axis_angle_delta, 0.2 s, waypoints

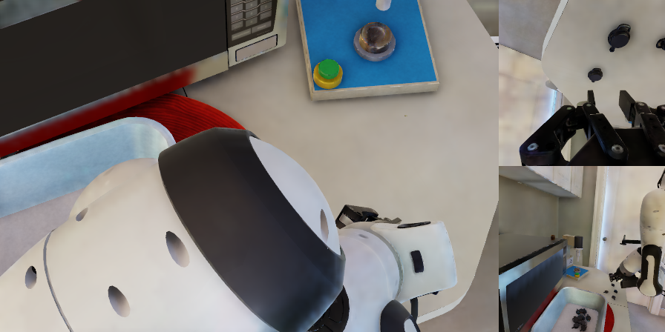R 467 -207 57, 35 -54 -76, 84 55 -1, 37. Camera 162 90 954, 45 -14 -88, -31 -95 0

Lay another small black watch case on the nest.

position: -0.2 -0.7 -0.6; rotation: 0.60 0.09 -0.79 0.9; gripper: 3.7
